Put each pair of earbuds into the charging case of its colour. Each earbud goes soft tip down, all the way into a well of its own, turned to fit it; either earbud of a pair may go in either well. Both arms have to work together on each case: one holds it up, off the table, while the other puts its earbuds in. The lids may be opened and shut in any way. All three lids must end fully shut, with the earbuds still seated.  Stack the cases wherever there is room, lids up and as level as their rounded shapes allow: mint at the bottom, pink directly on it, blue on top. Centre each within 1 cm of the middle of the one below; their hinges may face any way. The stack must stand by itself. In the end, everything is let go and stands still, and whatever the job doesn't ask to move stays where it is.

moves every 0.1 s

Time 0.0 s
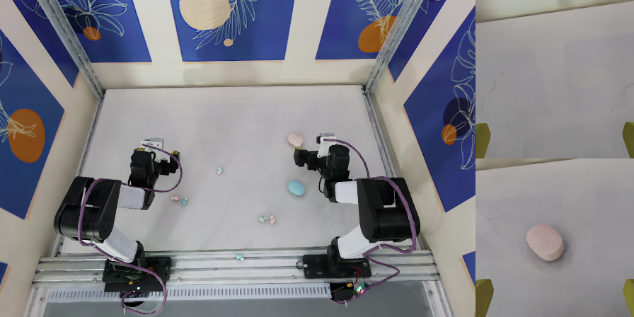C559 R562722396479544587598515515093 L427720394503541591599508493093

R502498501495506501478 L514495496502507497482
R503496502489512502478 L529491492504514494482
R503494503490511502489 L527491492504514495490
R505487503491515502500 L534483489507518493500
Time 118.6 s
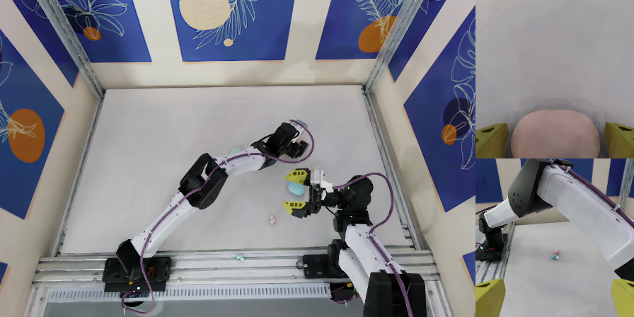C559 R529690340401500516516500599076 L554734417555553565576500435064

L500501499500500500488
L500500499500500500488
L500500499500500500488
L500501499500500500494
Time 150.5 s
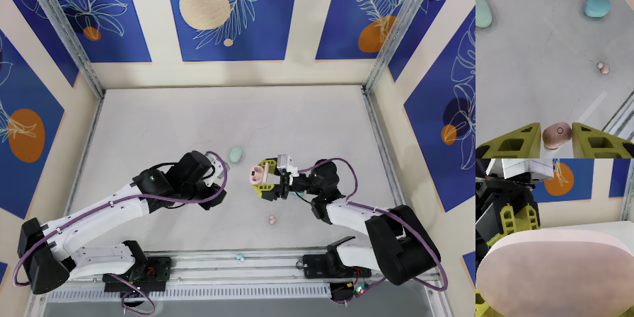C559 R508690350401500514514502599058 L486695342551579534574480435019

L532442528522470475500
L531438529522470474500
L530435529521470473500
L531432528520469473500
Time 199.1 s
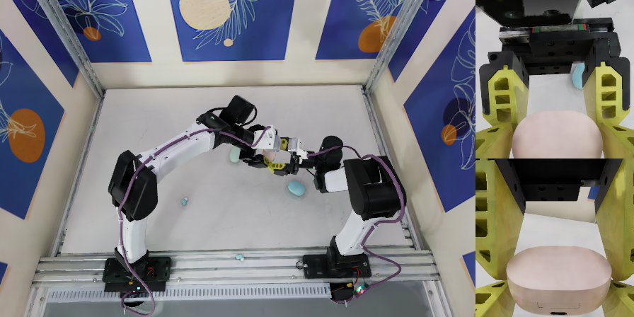C559 R519699375401501515514478597058 L524693373573568503483522404060

L498502501500499501494
L498502501500499501504
L498502500
L499502500
L499502500
L498502500
L498502501
L498502501
R501500500499501501519 L499502500
R501500500499501501519 L499502500
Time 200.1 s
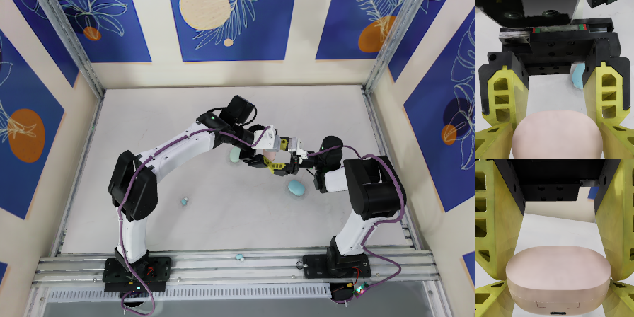C559 R519699375401501515515480597067 L524693373574568502483522404060

R501500499499500500517 L498502501
R500500498 L498503501
R500500498 L498502501
R500501498 L498502501
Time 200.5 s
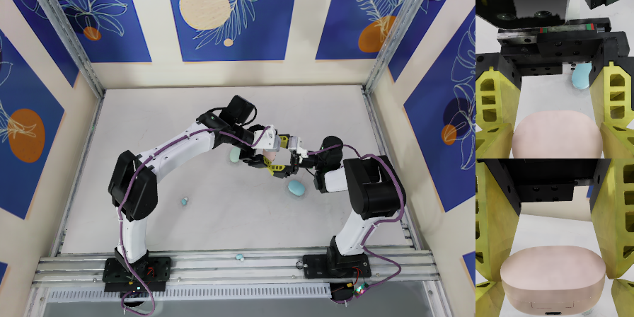C559 R519699376401500516515482597076 L524693373573568502483522404060

R502500498 L498502501
R503500498 L498501500
R510500497 L497498499
R517500496 L496494498
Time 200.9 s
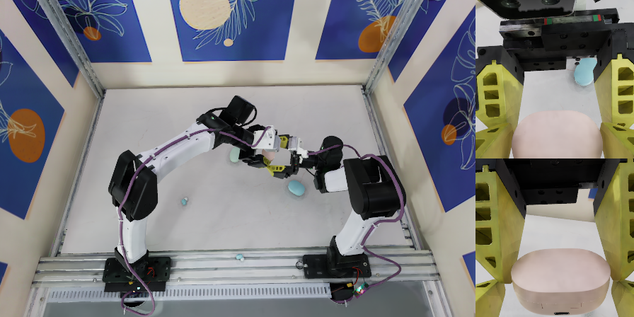C559 R520699375401500514514481597076 L524694374572569504484523404060

R526500494 L491493502498501500500
R533501492 L487491506
R524503491 L479497515496502502500
R512504490 L473499524495502502500
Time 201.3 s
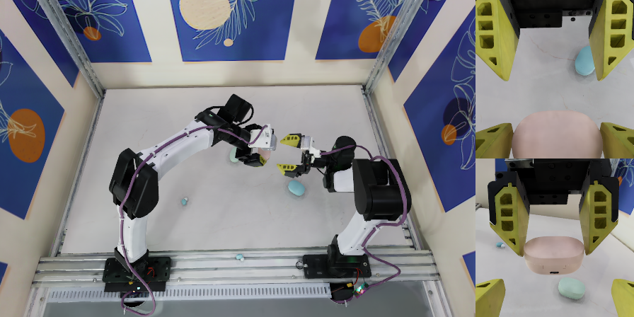C559 R528698376401500516516480597076 L520697378569572504484520403060

R504505491 L475499522495503501500
R502505493 L474501517494504500500
R502504494 L474501513493505500500
R502504495 L473501515492506499500
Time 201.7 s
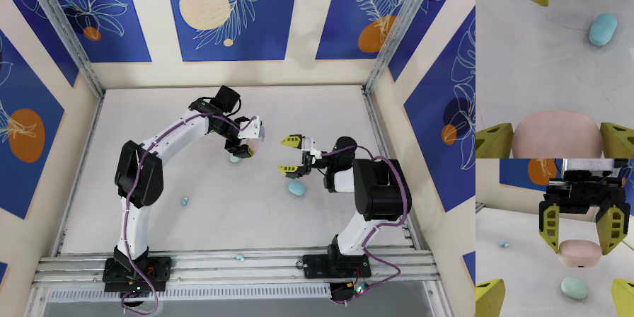C559 R529698374401500514514479597076 L510703388565576502485515402060

R502504496 L481496509493505497500
R501503498 L478497507492505497500
R501503499 L477498505491505496500
R501502500 L473499510491504495500
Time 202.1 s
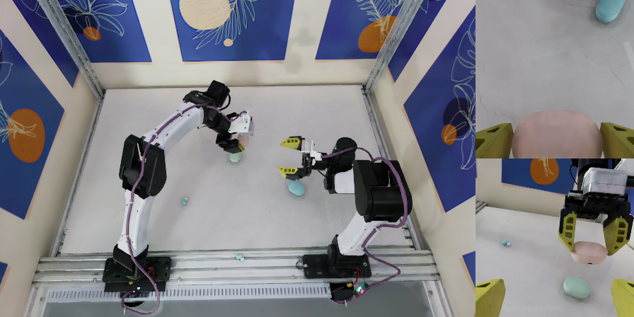C559 R529699373401500514513479597076 L503708394564577498484510402060

L478497506492503495500
L479497502492503495500
L485494498493504494500
L487493499493504493500
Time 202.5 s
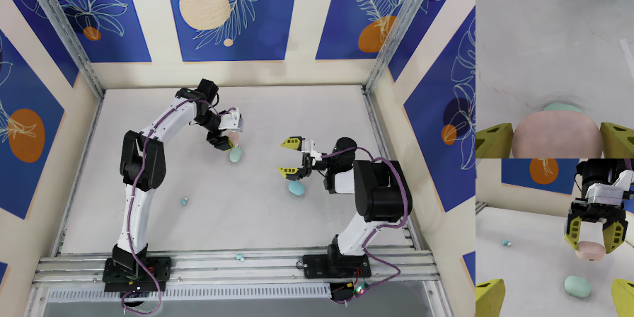C559 R529699373401501514514480597076 L495712399563577495485506401060

L487494499493503494500
L489492498494502494500
L494492495494502494500
L499491493495503493500
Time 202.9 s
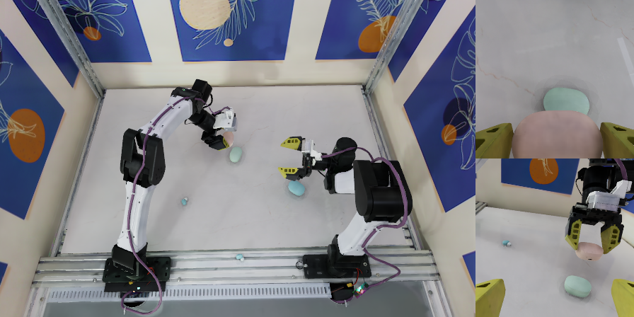C559 R529699373401501514514480597076 L490715401563577493484503401060

L502492492495503493500
L501493493495502494500
L500494494495501494500
L500495494495501494500
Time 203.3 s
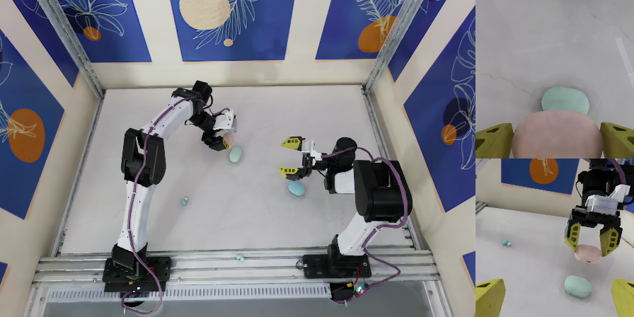C559 R529699373401501514514480597076 L490717401563577491483503401060

L500496494496501494500
L501495494496501494500
L501494494496501494500
L502491495497501493500
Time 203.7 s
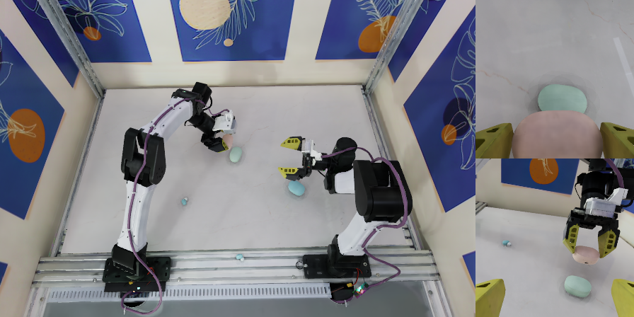C559 R529699373401501514514480597076 L490718400563577490484501401060

L502490495497501493500
L502490495497501493500
L502488496497501493500
L502489497498501494500
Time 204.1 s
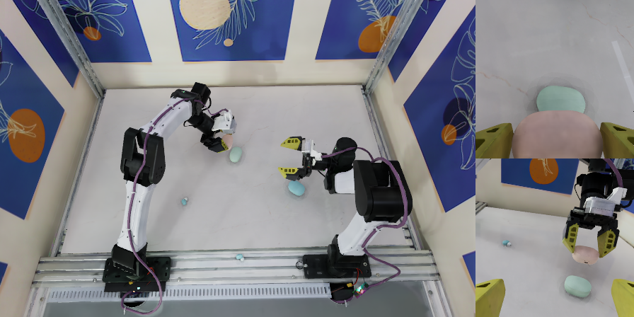C559 R529699373401501514514480597076 L490718400565575489483500401060

L502491497499501496500
L503493497
L502495497
L501496498
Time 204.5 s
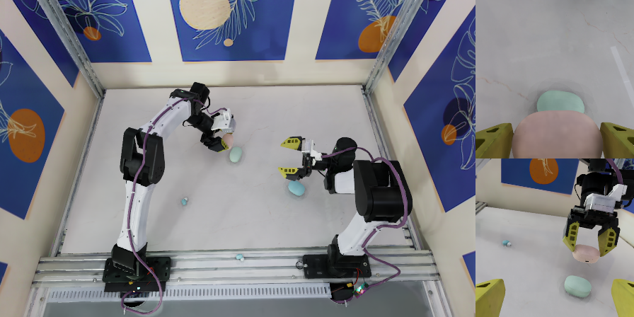C559 R529699373401501514514480597076 L490717400568573488483500401060

L500496498
L500497498
L500497499
L500497499
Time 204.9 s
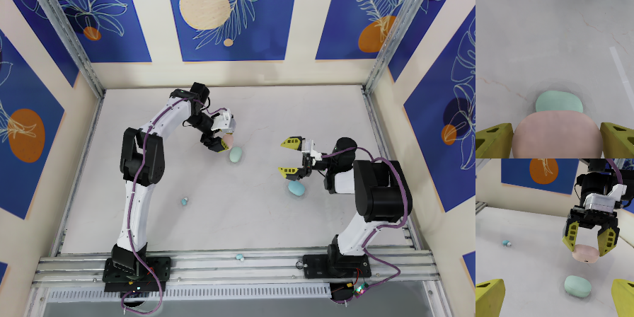C559 R529699373401501514514480597076 L490717399567573488483500402060

L500496500
L501497500
L501497501
L501498501
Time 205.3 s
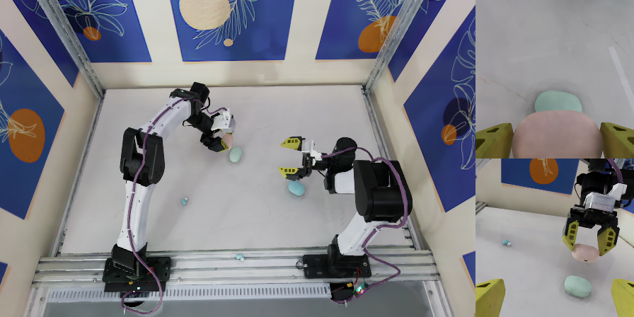C559 R529699373401501514514480597076 L490716399567573488483499402060

L500498501
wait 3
L503505499
L507510498
L508513498
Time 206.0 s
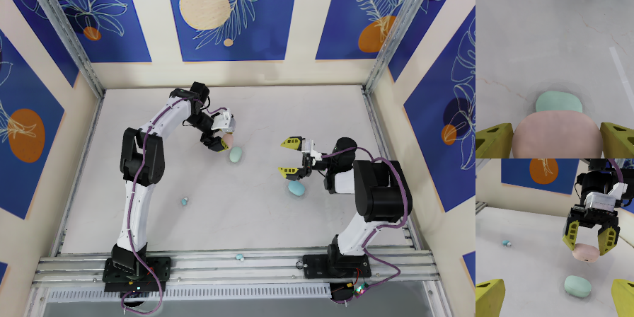C559 R529699373401501514514480597076 L490716399567573488483499402060

L507513498
L509513499
L509512500
L509512500
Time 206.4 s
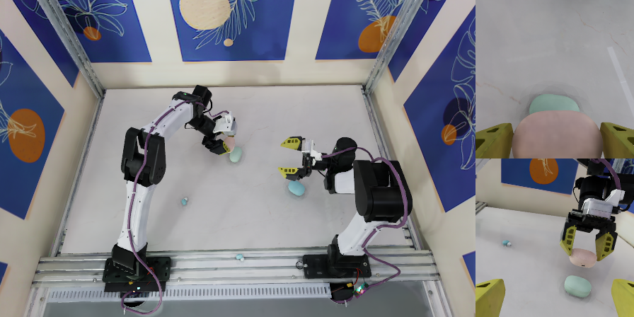C559 R529699373401501514514480597076 L492719398567573486482498402060

L509512500
L509512501
L508511501
L506510502
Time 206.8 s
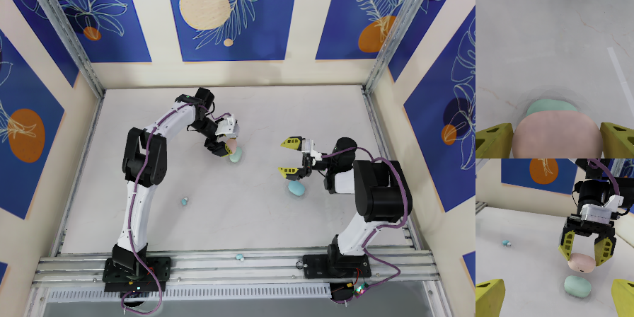C559 R529699373401501514514480597076 L493721397567573486482498402060

L505508502
L504507502
L503507502
L503507501
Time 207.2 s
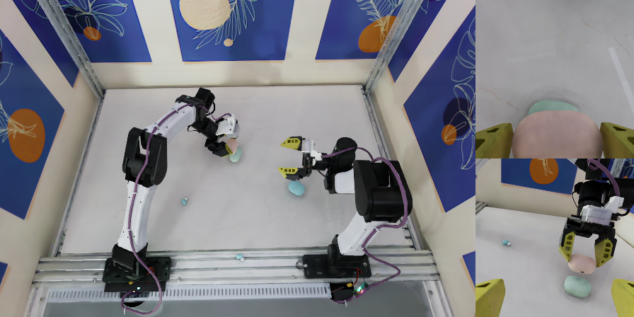C559 R529699373401501514514480597076 L494721398567573487482499402060

L503507501
L503505501
L502502502
L501500502
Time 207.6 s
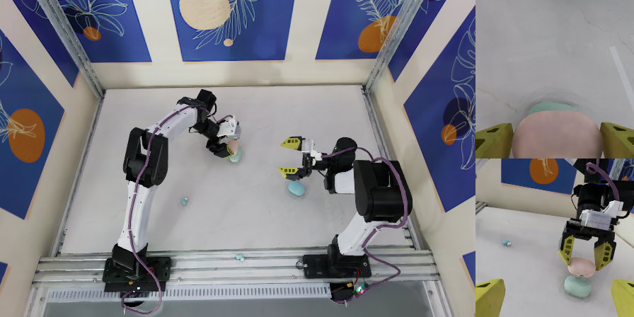C559 R529699373401501514514480597076 L495723398567573488483499401060

hold
hold
hold
L500502499
L502504499
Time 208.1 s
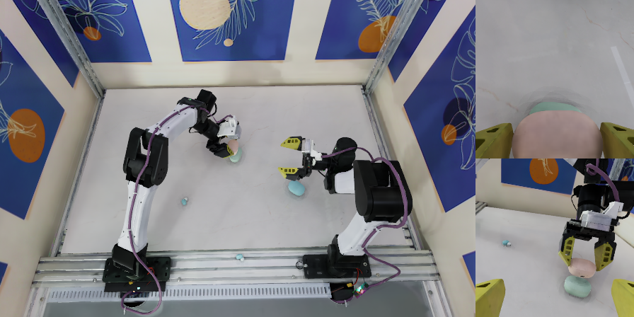C559 R529699373401500514514480597076 L495724398567573488483499401060

L503506499
L504506499
L505507499
L505508499499500500500
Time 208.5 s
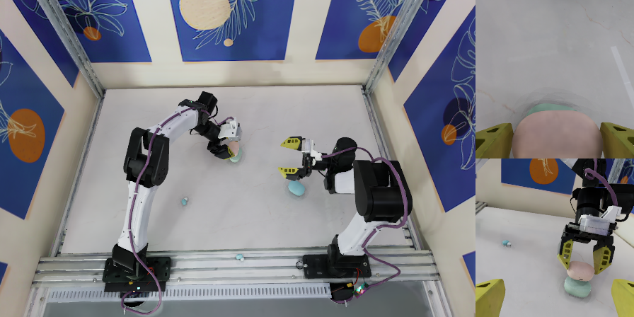C559 R529699373401501514514480597076 L495725397567573488483499401060

L505508500
L504511500
L503510499
L502510499
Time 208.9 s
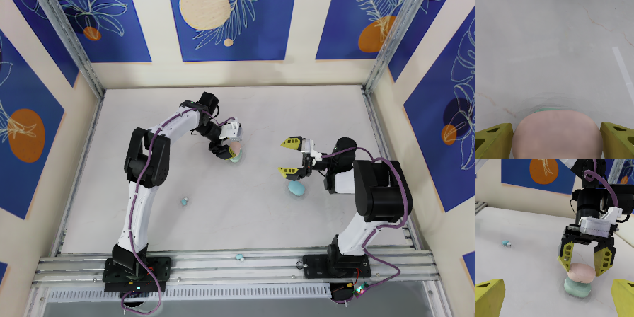C559 R529699373401501514514480597076 L496725398567573489484500401060

L501509499
L501509499
L501509499
L500509499
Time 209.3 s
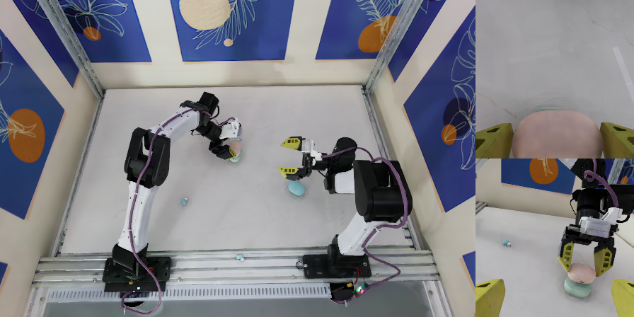C559 R529699373401500514514480597076 L497725398567573489484501401060

L500509498
L500508498
L500508498
L500508499
L500506499
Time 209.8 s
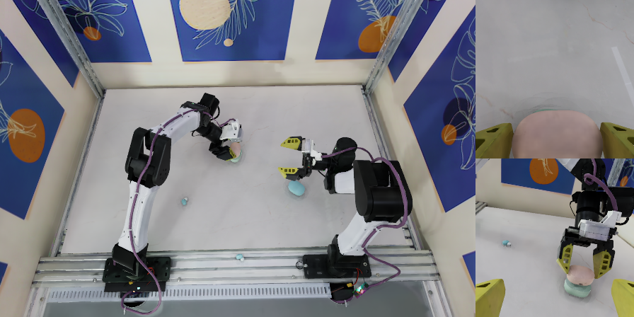C559 R529699373401500514514480597076 L497727397567573488483499401060

L500503500
hold
hold
R504495514495503501500 L500500500500500500527
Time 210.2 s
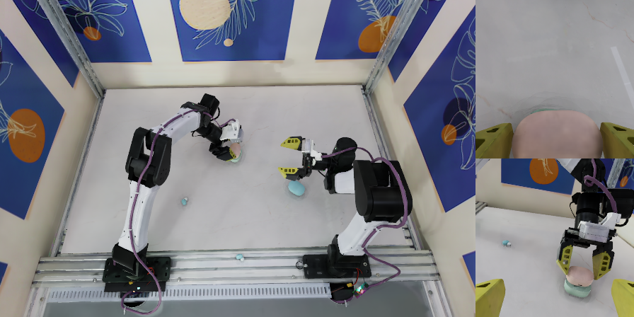C559 R529699373401500514514480597076 L497728397567573488483499401064

R507490528490506502500 L500500500500500500527
R508488531488507502500 L500500500500500500517
R514484531484508503500
R520484528479509504500
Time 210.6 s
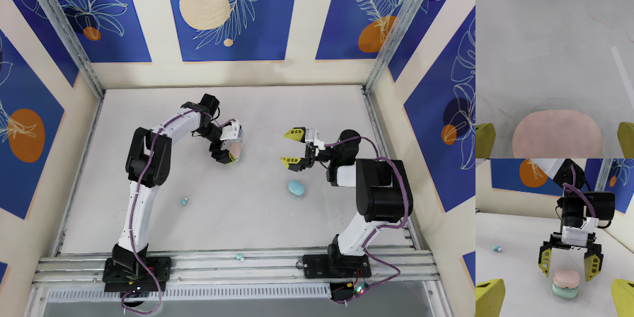C559 R532694380402500519518486597076 L497728397567573488483499401086

R520484523481508504500
R525480514481508505500 L498497500
R530481505480508506500 L496494501
R526485501483506505500 L496493501
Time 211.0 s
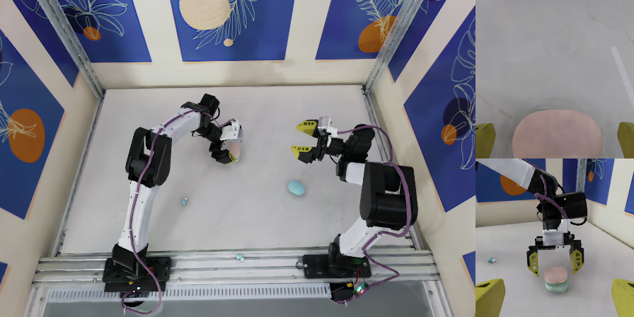C559 R541688385404499529529500596076 L497728397567573488483499401086

R524499498481504506500 L491484502
R522514494478502507500 L485475504
R515517494481501506500 L482465503500499501494
R508515495486500504500 L480457502500498502494
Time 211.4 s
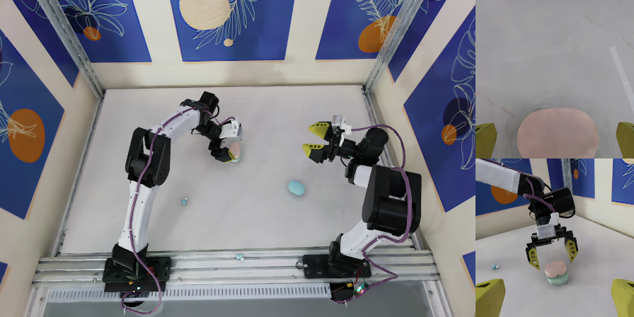C559 R549688384406500535535515593076 L496725398567573487484498401082

R499511497492498503500 L485454497500493506488
R498510498493497502500 L492452491499488510491
R497510498494498502500 L503450483500483513495
R498511499494498502500 L512451476500478514500
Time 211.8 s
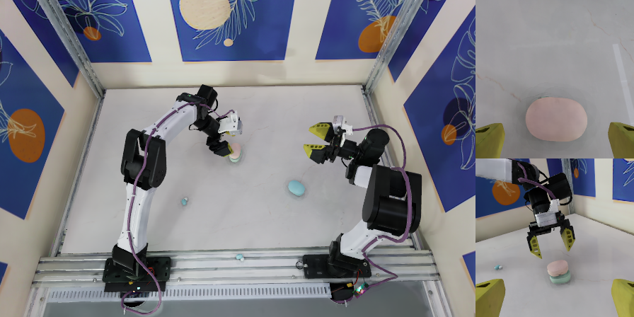C559 R549688384406500534534518592076 L495717396561579493495495400072

R498510500495498502500 L521462467499476513500
R498507500497499501500 L523474468500474511500
R498502499 L515481483502477507500
R498498499 L513485489505476505500
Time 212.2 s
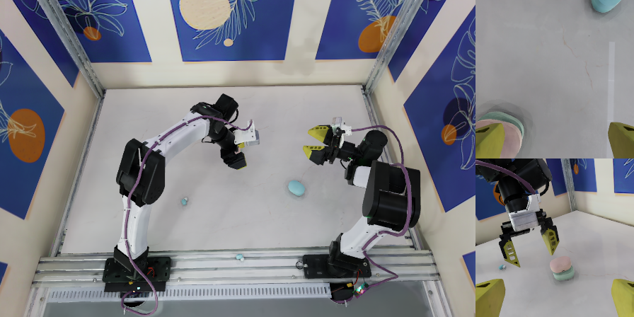C559 R549691384406500534533523592076 L504714382550586497512489401072

R499498499 L516485491507476503500
R499498499 L518485488508476501500
R499498499 L525483486510477498500
R499498499 L528484486511477496500
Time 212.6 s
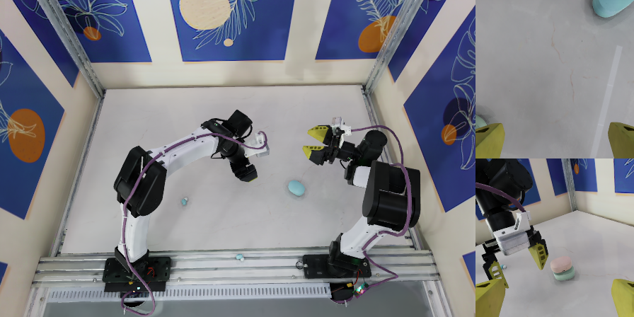C559 R549691384406500534533523592076 L509718373544590505530491405072

R500498499 L528486488512476495500
L520481500511480494500
L522481502512480492500
R500498500 L526481502513478491500
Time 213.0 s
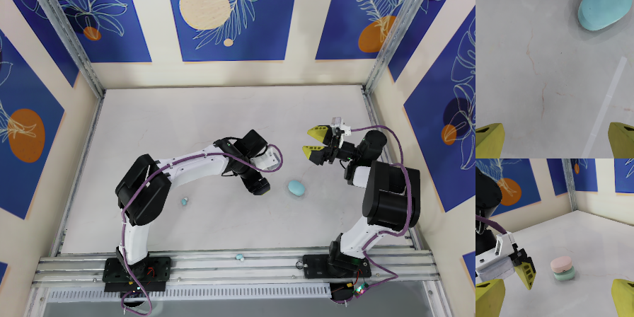C559 R549691384406500533533523592076 L517722365541590514544494411072

R500498500 L529484497513477491500
L538483494514477489500
L542483498515477487500
L538485506515476487500
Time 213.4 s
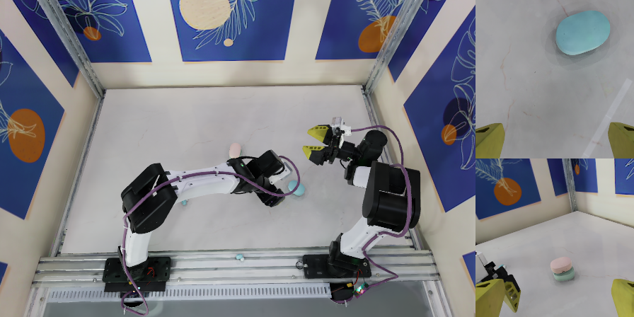C559 R549690384406500533533521592076 L528723357542586528557498418072

L536491512514476488500
L534495515513478489500
L534491518513480489500
L533481519513483487500
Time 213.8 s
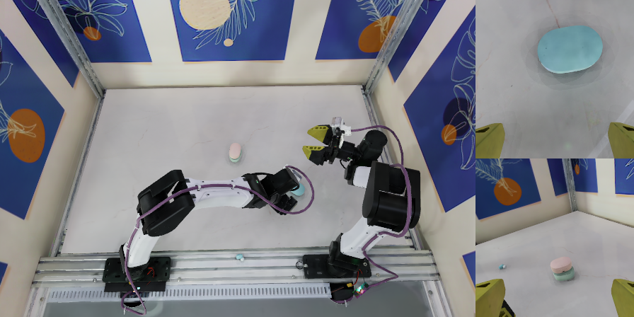C559 R549690384406500533533522592076 L536729355539583539569501428072

L529477521512486487500
L524478521511488489500
L520482521510490490500
L518484519509491492500
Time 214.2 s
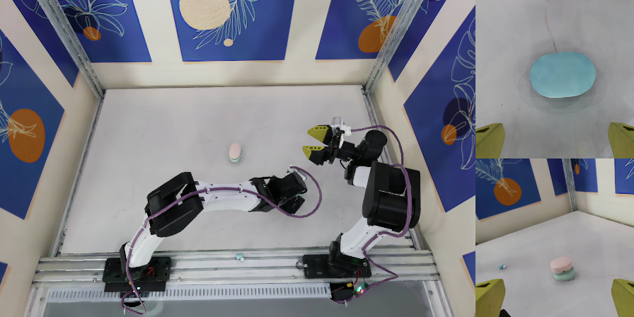C559 R549690384406500533533522592076 L540730357540580546574501433072

L516485517508493492500
L517483516508493492500
L517483515508494492500
L517482515508494492500
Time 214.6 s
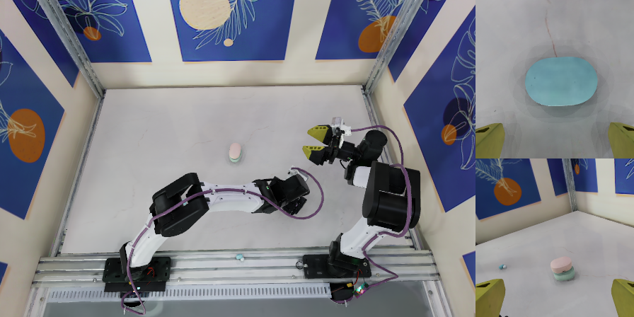C559 R549690384406500533533522592076 L542732358539579548576501435072

L515481514508495492500
L512479514508495493500
L511478514508496493500
L511478513507496494500
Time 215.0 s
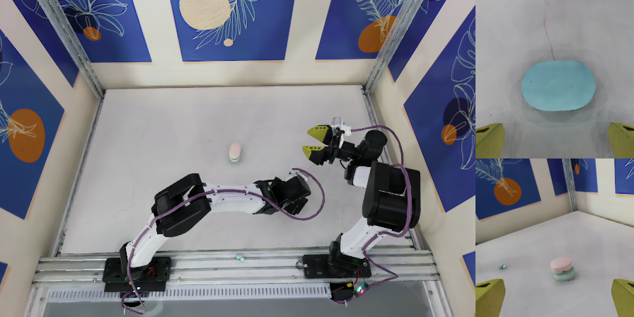C559 R549690384406500533533522592076 L543732358539578549577501436072

L510479513507496494500
L510479513507496494500
L508482511506497495500
L505487507504498496500
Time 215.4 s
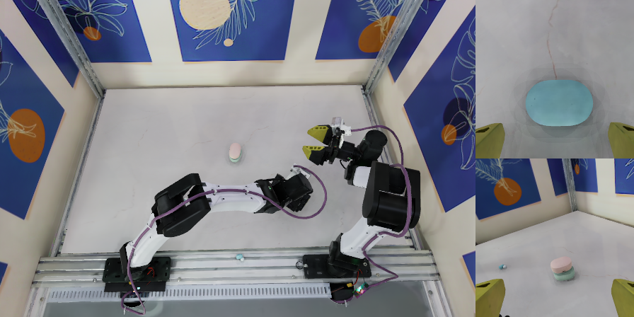C559 R549690384406500533533522592076 L545728361541574553578501438072

L503492504502499497500
L501495501
L500497500
L500498500
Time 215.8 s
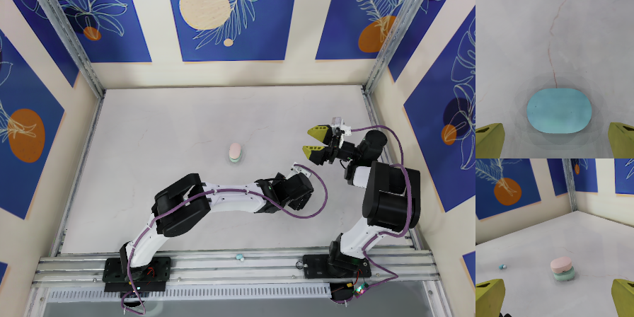C559 R549690384406500533533522592076 L546727362542573555579501439072

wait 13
L502503502
L505508504
L507511506
L509513506
L511516506
L508518506
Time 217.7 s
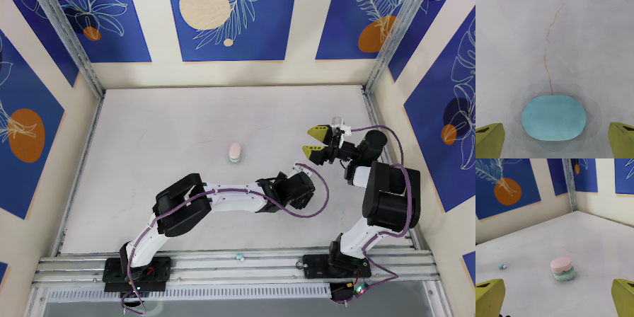C559 R549690384406500533533522592076 L548727362543571555579499438072

L506521506
L506521506
L507521508
L507522508
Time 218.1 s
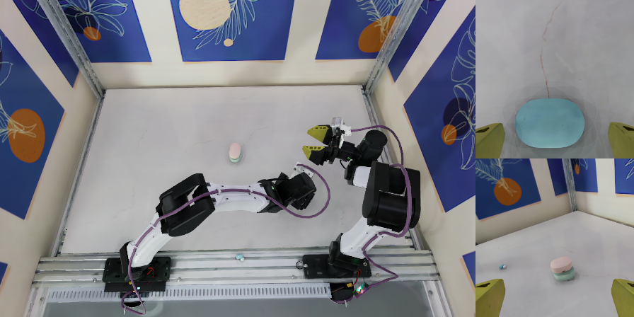C559 R549690384406500533533522592076 L549729362543572554579499438072

L505520508
L503517507
L502515507
L502514507
L502514507
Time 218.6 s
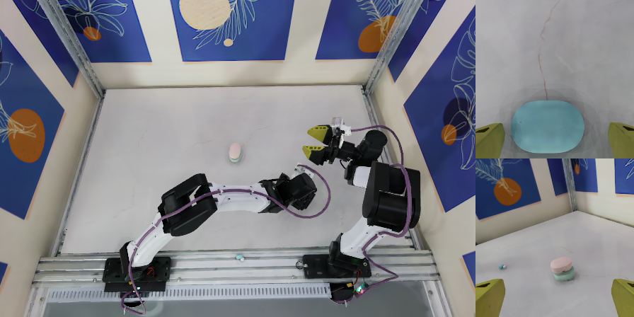C559 R549690384406500533533522592076 L550730363544572554579499438072

L502514506
L500513505
L499509503
L500503501
